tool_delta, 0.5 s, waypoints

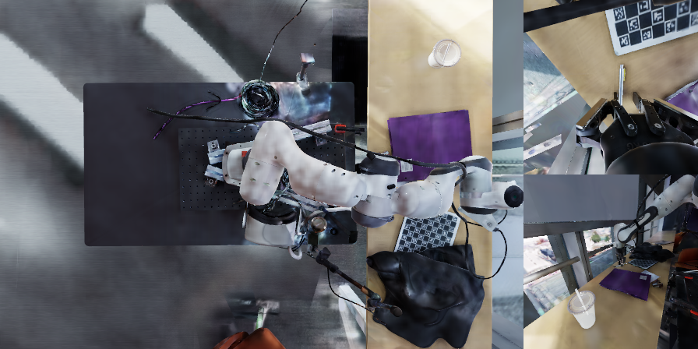R 762 1988 -40, -1 100 1, -84 -1 54, 36. Camera 2005, 0 100 1, 100 0 0

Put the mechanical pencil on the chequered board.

R497492506503500501499
